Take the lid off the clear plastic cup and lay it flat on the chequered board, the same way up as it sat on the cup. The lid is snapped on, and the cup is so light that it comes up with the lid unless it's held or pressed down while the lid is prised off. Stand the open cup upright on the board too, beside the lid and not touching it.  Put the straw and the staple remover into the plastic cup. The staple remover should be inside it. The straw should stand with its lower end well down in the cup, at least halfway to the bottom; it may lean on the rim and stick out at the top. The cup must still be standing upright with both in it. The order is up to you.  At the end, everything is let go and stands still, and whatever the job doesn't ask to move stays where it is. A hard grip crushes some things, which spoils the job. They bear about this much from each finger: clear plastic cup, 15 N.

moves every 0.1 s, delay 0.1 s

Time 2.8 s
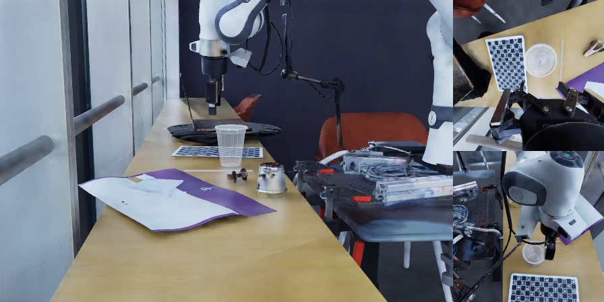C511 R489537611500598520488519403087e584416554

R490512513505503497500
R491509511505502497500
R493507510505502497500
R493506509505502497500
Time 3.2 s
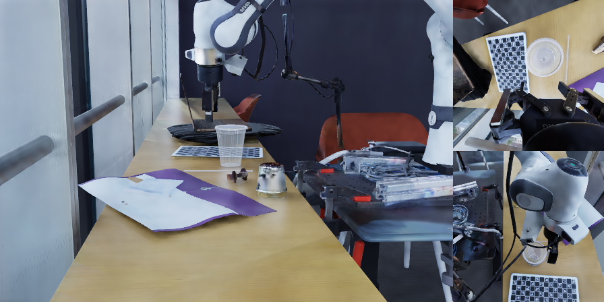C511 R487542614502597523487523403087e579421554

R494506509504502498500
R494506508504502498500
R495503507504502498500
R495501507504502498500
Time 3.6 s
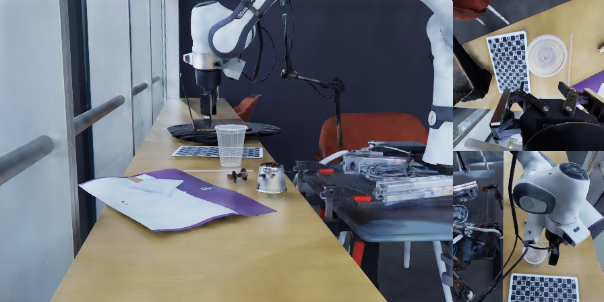C511 R486545615503597524486524404087e577423554

R496498506503501498500
R497497505503501498500
R498497505503501498500
R498497505503501499500
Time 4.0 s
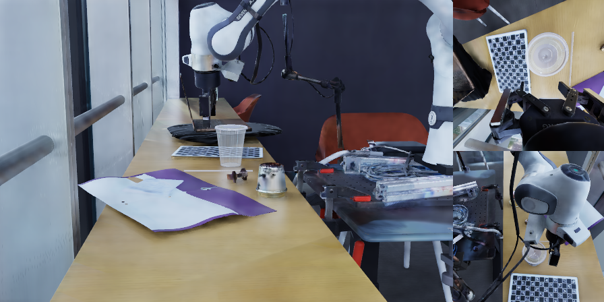C511 R485545615503597525486525404087e577424553

R498498503
R499499502
hold
hold
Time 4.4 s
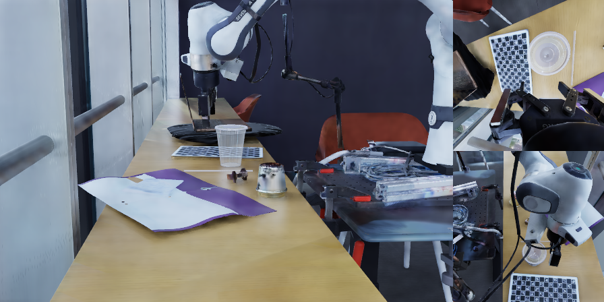C511 R485544616504596527486528405087e576424553

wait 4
R502509499499501500500
R505518499
R507526499499502500500
R507531499499503500500
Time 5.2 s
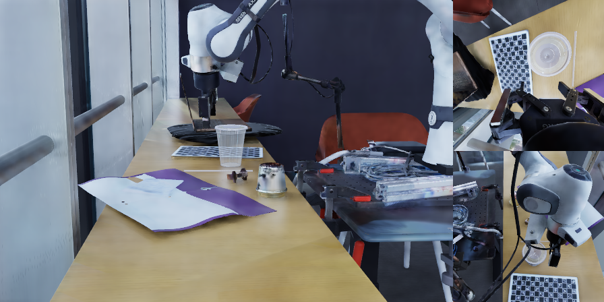C511 R486546616506596528485528405087e575425553

R505525499
R505516498
R506508497499501503500
R508502496499500503500
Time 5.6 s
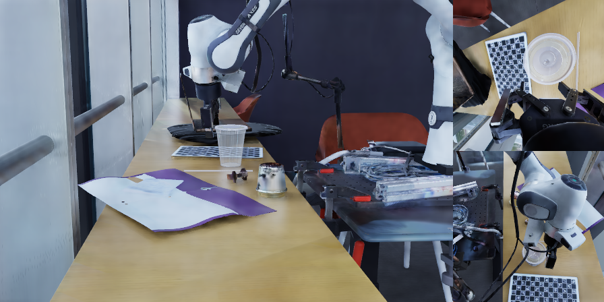C511 R488553616508596528484529406087e573428553

R511500495499500503500
R513499495499500503500
R515497494498500503500
R515495493498500503500
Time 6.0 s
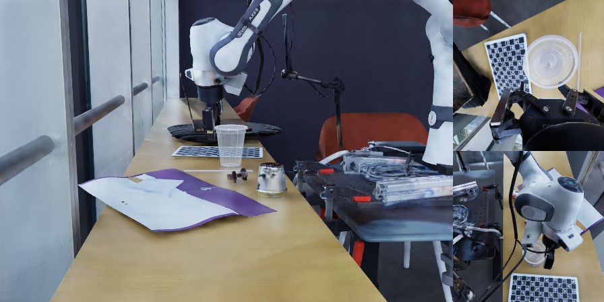C511 R489555617508596528483529406087e573428553

R515494492498500503500
R514493492
R514494492
R512494492
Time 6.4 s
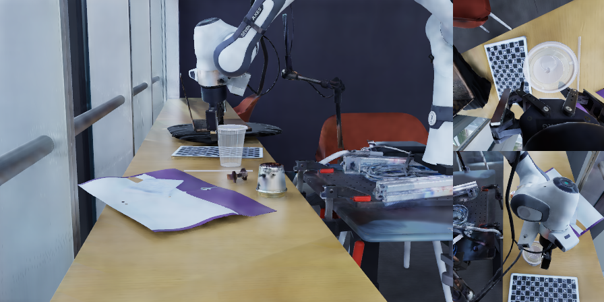C511 R492555617507596528483529406087e574427553

R511494492
R509494493
R508494494
R507494494
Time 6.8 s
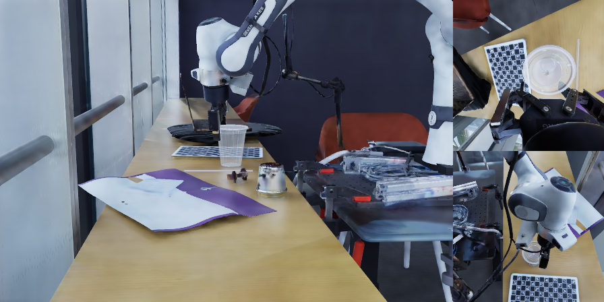C511 R493555616507596528483528406087e575425552

R506495495
R506495495
R505496496
R504498497
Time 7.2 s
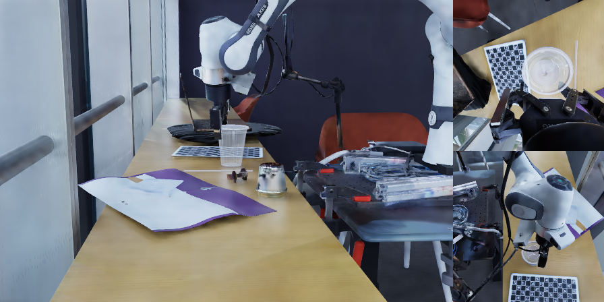C511 R494554615505596527483528406087e576424552

hold
hold
R498502501
R498502501
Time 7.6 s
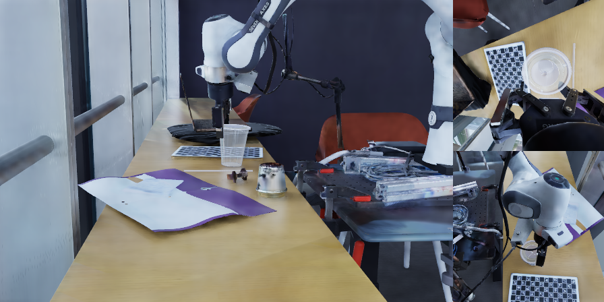C511 R496553614505596527482527405087e578422552

R498502501
R498502501
R498502501
R498502501
R498502501
R498502501
R498502501
R498502501
R498502501
R497501501
R497501501
R498500501
hold
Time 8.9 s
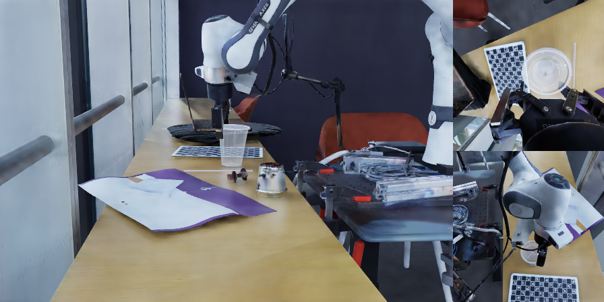C511 R495554614505596527483527405087e577423552

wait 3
R501500501500503499500
R502500502500505499500
R502500502500505499500
R502500501500504499500
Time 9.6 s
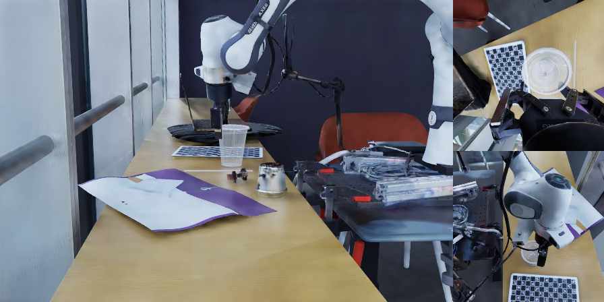C511 R495554615505596527482528406087e577423552

R503500501500503499500
R505500501
R506500500
R506499499
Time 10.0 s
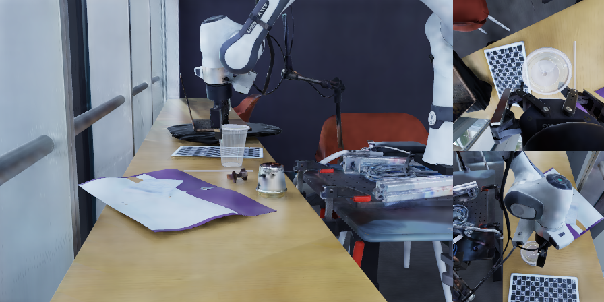C511 R495554615506596527480528406087e577423552

R505499499
R504500498
R504500498
R504500498
R504500498
R504500498
R504500498
R503499498
R502499498
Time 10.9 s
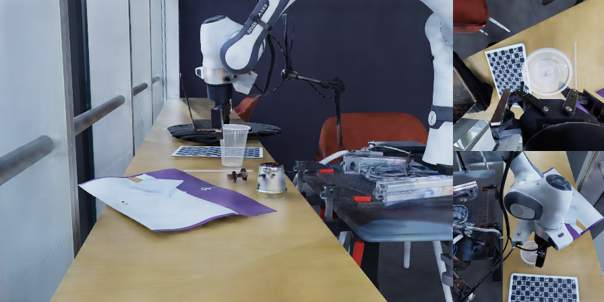C511 R496554615507596527479528406087e577423552

R501498498
R501498498
R500498499
R500498499
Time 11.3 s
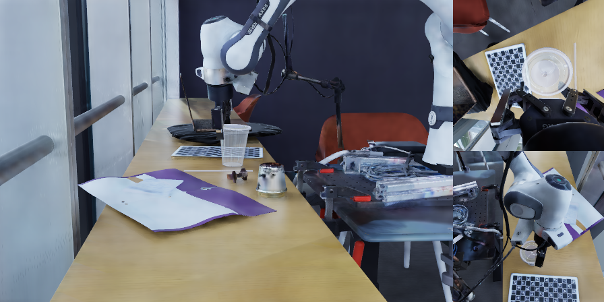C511 R496554615507596527479528406087e577423552

R500498499
R500498499
R500498499
hold
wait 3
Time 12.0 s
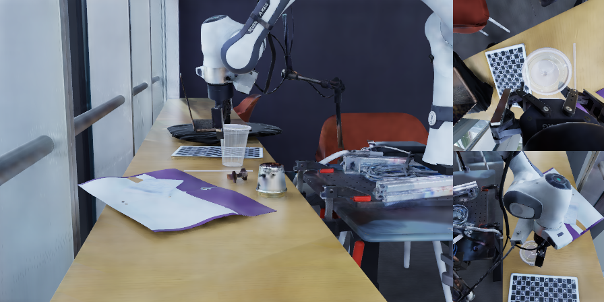C511 R496553615507596527479528406087e577423552

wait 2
R498501501500503501500
R496501503500506501500
R496501503500505500500
R496501504500504500500
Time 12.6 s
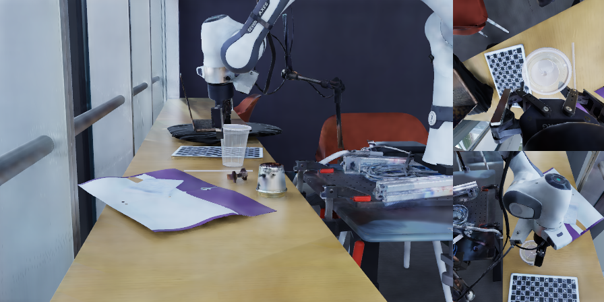C511 R496553615507596526476527407087e577423552

R498501503
R501501503
R503501502
R505501501
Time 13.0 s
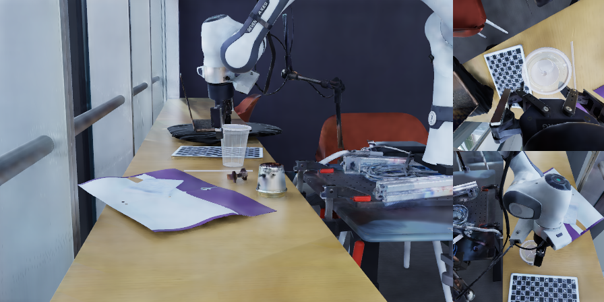C511 R496553614507596526474527407087e577423552

R505500501
R504500501
R503499501
R502499501
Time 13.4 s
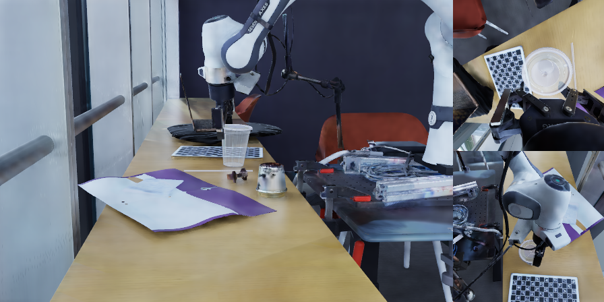C511 R497554614507596526474527407087e577423552

R501499501
hold
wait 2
R499499502501502499500
R497500504501504499500
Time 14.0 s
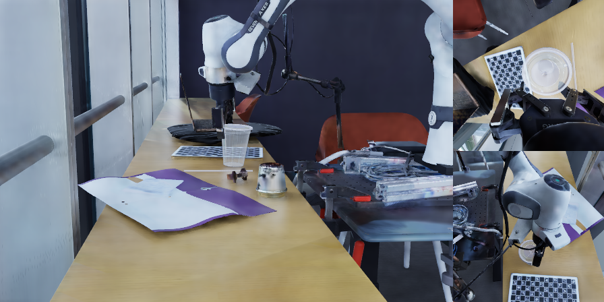C511 R498554615507596526473527408087e577422551

R497500504500504499500
R495500503
R497500502
R499501501
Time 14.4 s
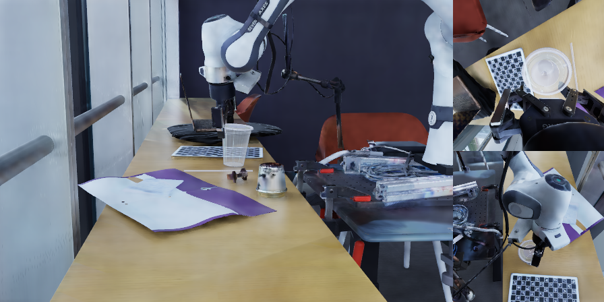C511 R498553615509596526470527408087e577422551

R502501500
R504501500
R504501499
R503501499
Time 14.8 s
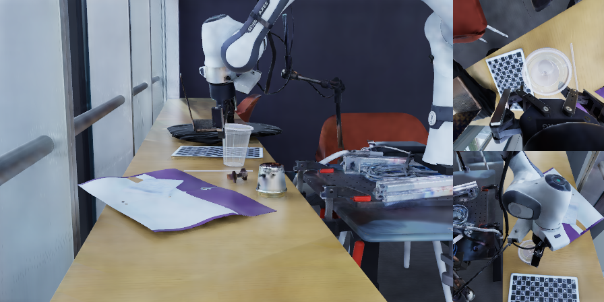C511 R499553615509596526470527409087e577422551

hold
hold
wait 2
R498500502500503500500
R496500504500506500500
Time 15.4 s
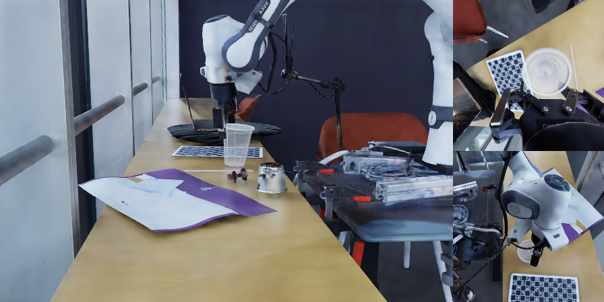C511 R499553615509596526470527409087e578422551

R496500504500506500500
R495500503500504500500
R497501501
R499502500
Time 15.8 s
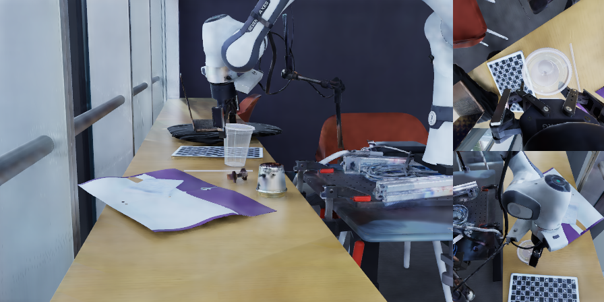C511 R500553615510596526466527410087e578422551

R501502499
R504502498
R503502498
R502501498
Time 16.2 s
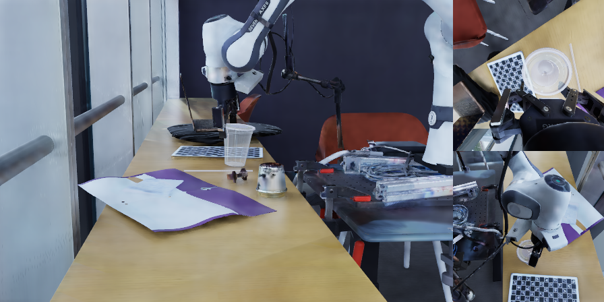C511 R500553615510596526465528410087e578422551

hold
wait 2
R500500500500500500494
R500500499500500500494
hold
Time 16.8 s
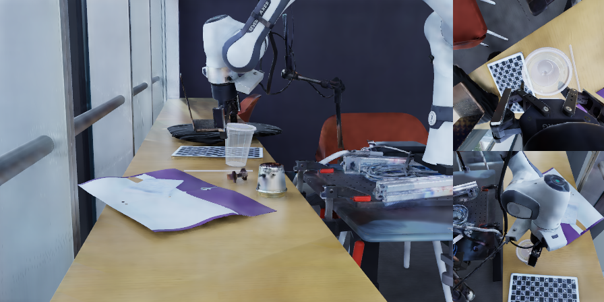C511 R501553615511596526465528411083e578422551

hold
hold
hold
hold
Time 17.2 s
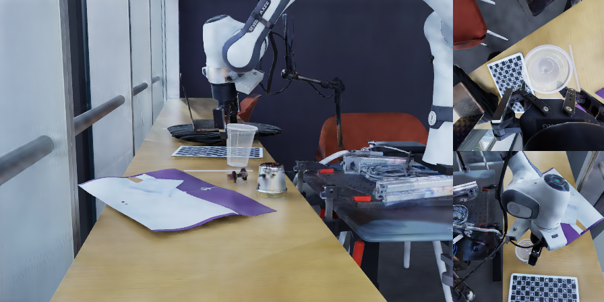C511 R501553614511596526465528411081e578422551

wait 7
R500500501500500500506
R500500501500500500506
hold
hold
hold
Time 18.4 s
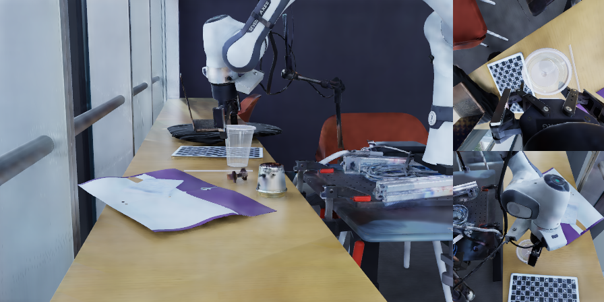C511 R501553615511596526465528411087e578422551

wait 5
R497501501
R494501502
R491501503
R490500504
R491501504
R493502504
R495503503
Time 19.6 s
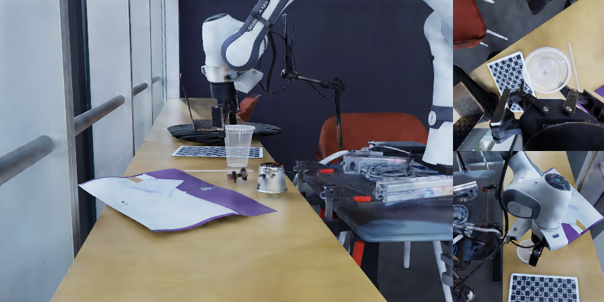C511 R500553615510596526464527411087e578422551

R495504503
R495504503
R495504503
R496504503
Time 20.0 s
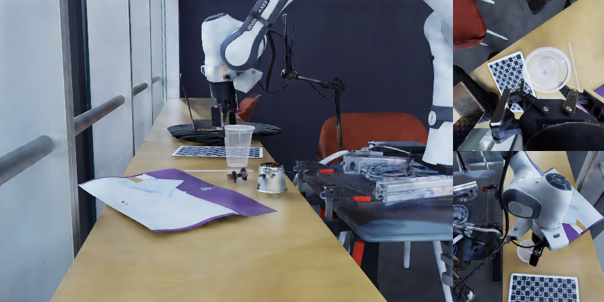C511 R499552615510596526464528411087e577422551

R497504502
R498503501
hold
hold
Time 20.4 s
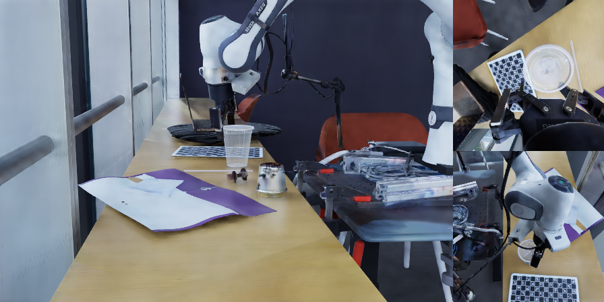C511 R498554616511596526465528411087e576424551

hold
R501498499
R501498499
R501498499
